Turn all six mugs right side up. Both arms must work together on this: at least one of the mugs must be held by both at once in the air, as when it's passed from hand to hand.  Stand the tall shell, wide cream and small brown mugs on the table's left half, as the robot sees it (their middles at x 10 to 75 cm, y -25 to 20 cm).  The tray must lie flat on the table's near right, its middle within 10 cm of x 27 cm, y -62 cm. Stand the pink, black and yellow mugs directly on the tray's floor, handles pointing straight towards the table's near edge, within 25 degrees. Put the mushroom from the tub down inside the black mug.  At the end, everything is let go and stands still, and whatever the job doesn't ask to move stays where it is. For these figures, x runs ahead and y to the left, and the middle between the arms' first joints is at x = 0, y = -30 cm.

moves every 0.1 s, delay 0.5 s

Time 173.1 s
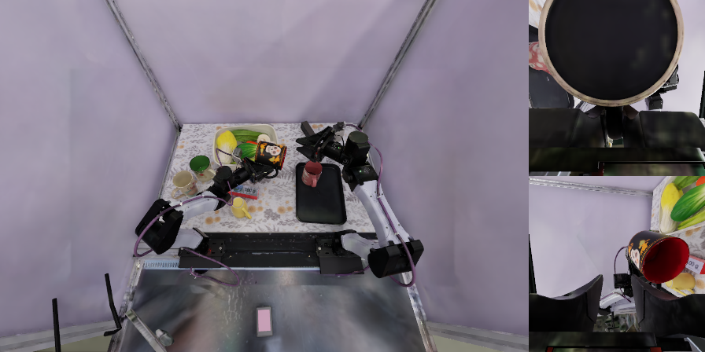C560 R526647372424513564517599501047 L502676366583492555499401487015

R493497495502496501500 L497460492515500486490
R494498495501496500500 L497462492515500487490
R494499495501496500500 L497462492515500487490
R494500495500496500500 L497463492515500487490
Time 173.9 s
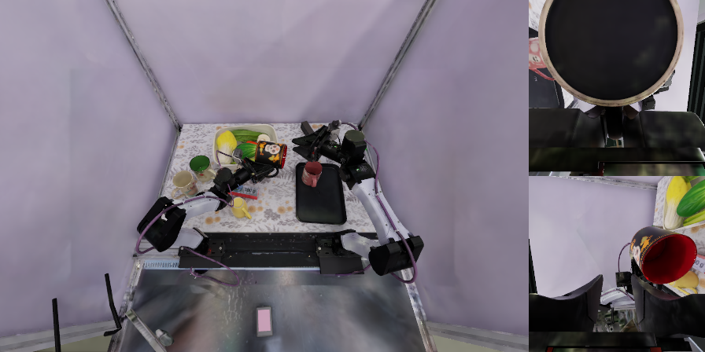C560 R522646371421512560517599503047 L502675366582487556491401489015

L496479495509500494490
L497483496507500495490
L497488497505500497490
L498493498503500498490
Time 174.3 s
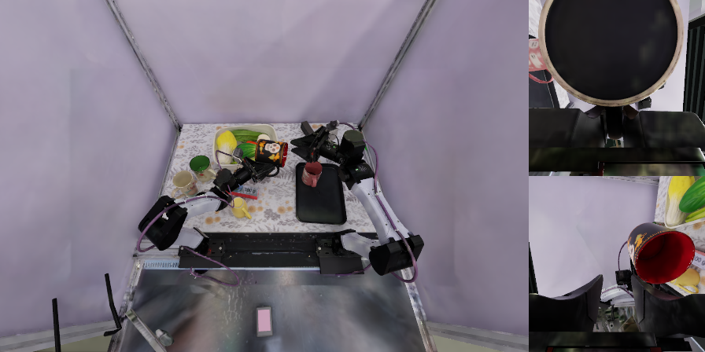C560 R521646370419512558517599503047 L503671365581480555487402485015

L499497499
hold
hold
L500502501
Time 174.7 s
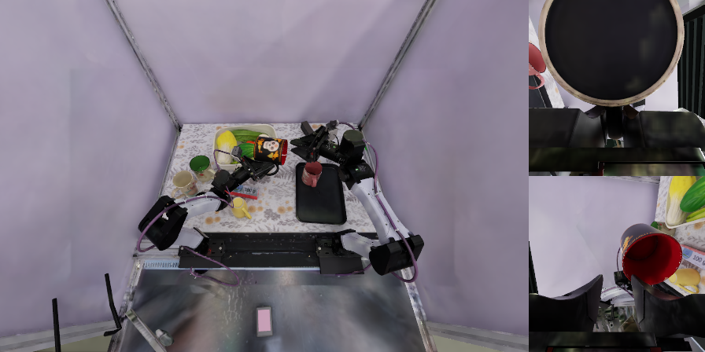C560 R521646370419512557517599503047 L502667364580473553482404478015

L501502501
R492500502 L501502500
R484499504501501500500 L501502500
R478500506
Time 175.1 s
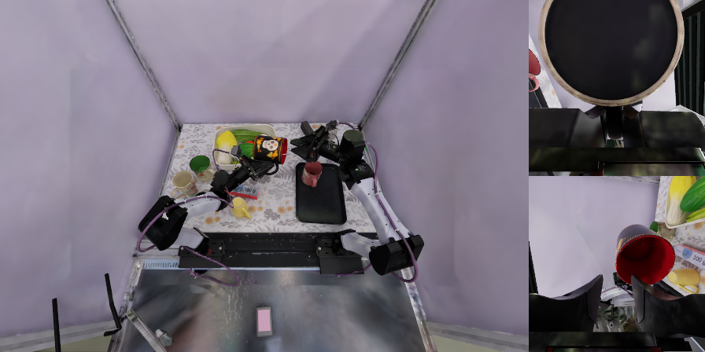C560 R521646370419512557517599503047 L502665364579470553480405476015

R479501509 L500502501
R487500510501504501500 L500502501
R490500510501504501500
R492498509501504501500
R491499508501503502500 L501502500
R491499507500503502500
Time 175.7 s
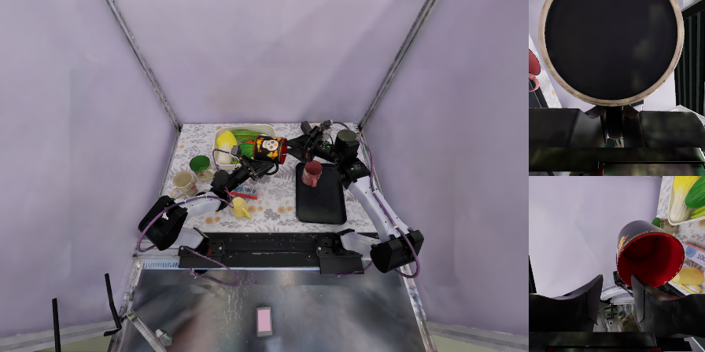C560 R515647369417512555517598504047 L502665364579470553480405476015

R495499506500503502500
R496500506500503501500
R495500506
R493501506
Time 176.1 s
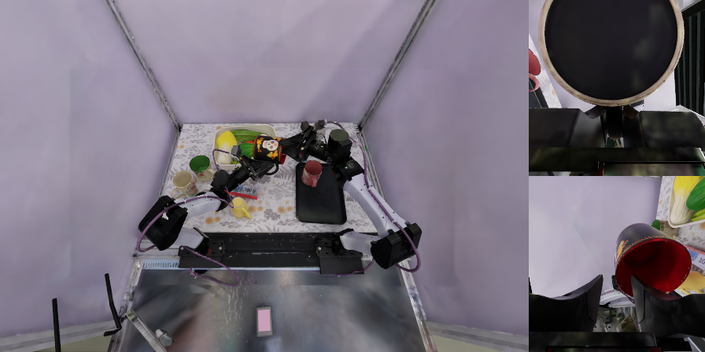C560 R511648371418512556518598505047 L502665364579470553480405476015

R494500505
R497498505
R500496504
R501496503
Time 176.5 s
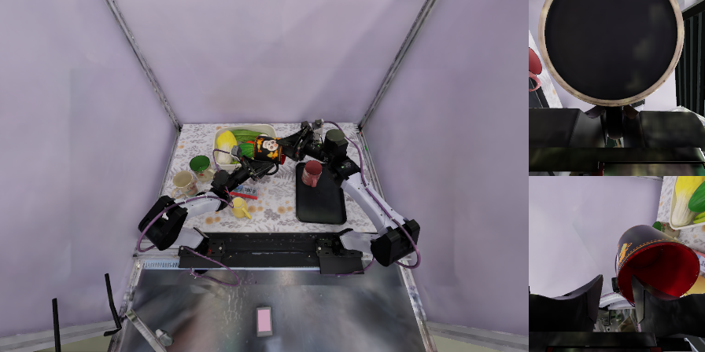C560 R508648372418512557518598505047 L502665364580471553481405477015

R501497502
R501498502499501502460
R501498502499501502460
R501499501499501501466
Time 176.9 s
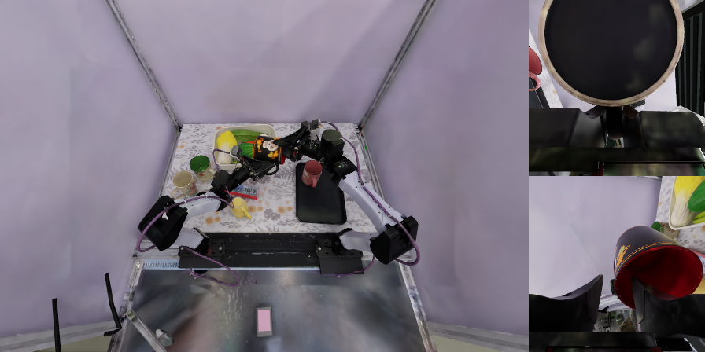C560 R506649372418513557519598505047 L502666364580471553481405477015

R501498500499501502493
R501498499499500502494
R501498499499500502494
R501498500
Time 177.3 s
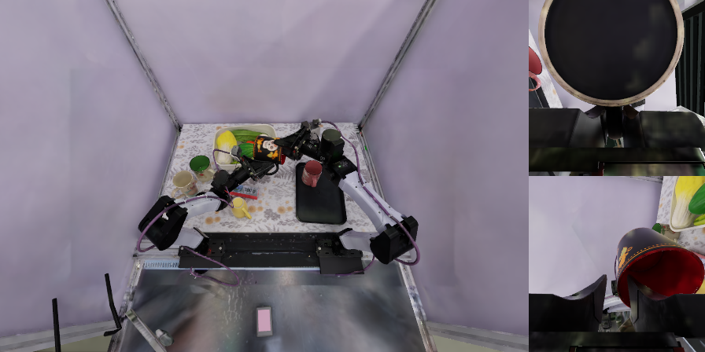C560 R506648373419512557518598505035 L502666364580471553481405477015

R501498500
R501499500
R501499500
R501499500
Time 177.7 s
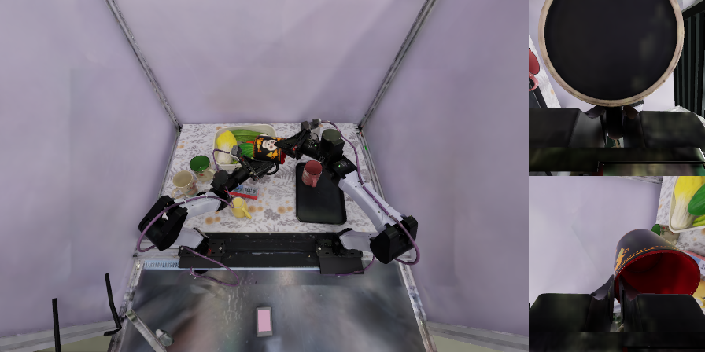C560 R506649373419512558518598506008 L502665364579470553479405477015

hold
hold
hold
hold
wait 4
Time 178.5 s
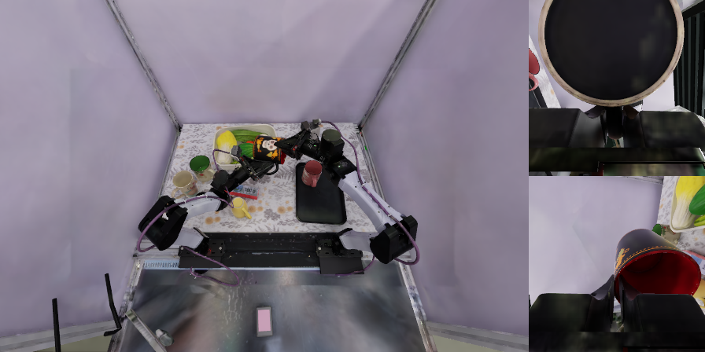C560 R506649373419511558517598506008 L502665364579470553479405477015

hold
R501490498502500502494 L502510501497500503534
R501482496505500503494 L503519503494500505534
R502477495507500504494 L503525503491501505530
R500467492513498504496 L504532507484501505500
R499466491515497504495 L492536499482502504500
R499467491516497503495 L480540491481502504500
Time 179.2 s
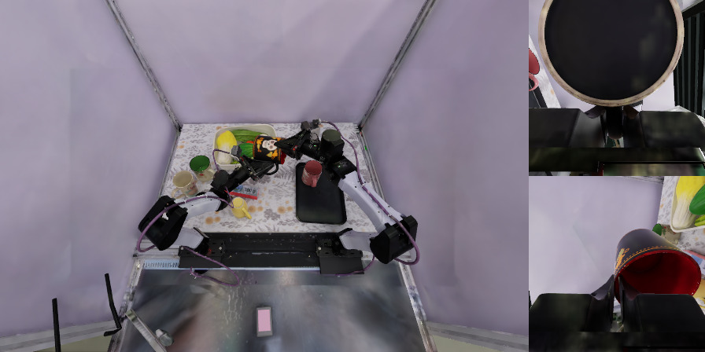C560 R506649373419511558517598505007 L502665364580470553480405476016

R499467491517497502495 L468544483480502504500
R499467491518497502495 L474539486480502503500
R511476486516496496495 L482541490477501507500
R522485481515495490495 L489549494474501512500
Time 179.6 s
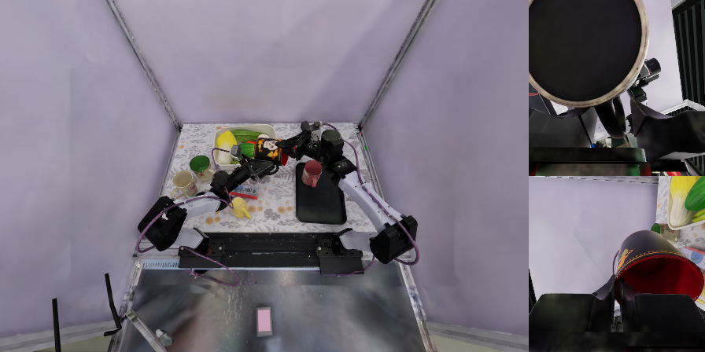C560 R507650375421514560515599497006 L502664363580468551483407468048

R525489480514495488495 L491555498472500514500
R524502480511495482495 L490561500470497518500
R517514481508494478495 L492568501467496522500
R514525482505493473495 L490573501464493526500
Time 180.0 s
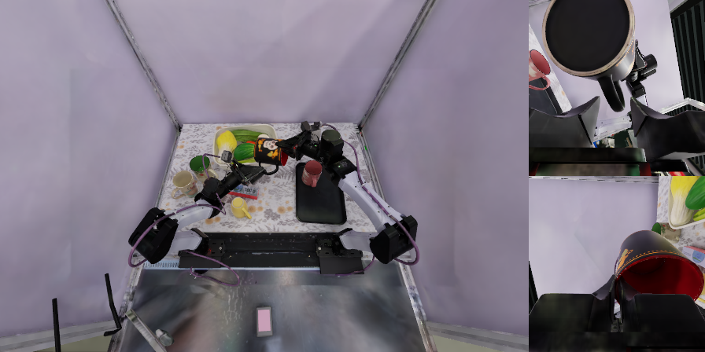C560 R507650375421514560514599496006 L493666359579468553485407466048

R515529482503492471495 L488571501465491527500
R517530482503492470495 L487568501465489528539
R518531484503493470495 L486568500466488529539
R519535486502493469495 L485568498466488529528
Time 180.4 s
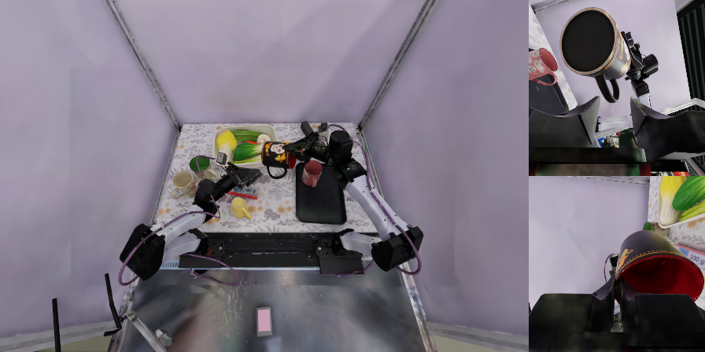C560 R514652371422521559524597497006 L489667355579476556494406467048

R520539487500493468495 L483565495468488528500
R514528490501492475495 L484558496472489521500
R513529490500492475495 L483554494473489521500
R515531489500491475495 L482551493474488521500
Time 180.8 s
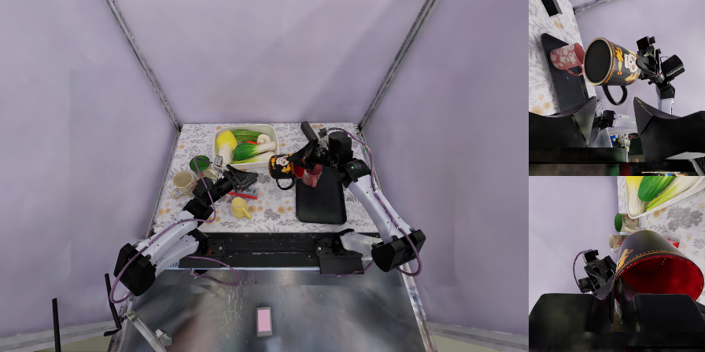C560 R519662365428543554547588492006 L485674354577499564517404478071

R511521491502491479495 L485543493477489517500
R513526489500491477495 L484542493477488518500
R516531488498491475496 L482547493476486520500
R513525491499491479495 L484544494478487517500
